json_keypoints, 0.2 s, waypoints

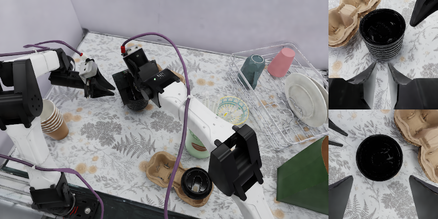R 394 173 125, 53 48 -70, 66 -75 -1, 92. L 394 281 91, 25 -93 -28, -97 -24 -8, 19. Camera -31 -23 750, 51 13 -85, 24 -97 0
{"right": {"points": [329.6, 115.6, 208.6, 356.8, 215.5, 126.0, 430.6, 131.3, 124.5]}, "left": {"points": [363.8, 392.3, 124.7, 375.3, 276.4, 89.6, 413.1, 285.8, 92.7]}}

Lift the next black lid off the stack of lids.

{"right": {"points": [328.4, 121.1, 201.7, 358.5, 220.6, 119.5, 430.9, 134.9, 118.9]}, "left": {"points": [364.0, 392.2, 109.5, 378.2, 274.7, 83.0, 411.2, 283.6, 83.4]}}
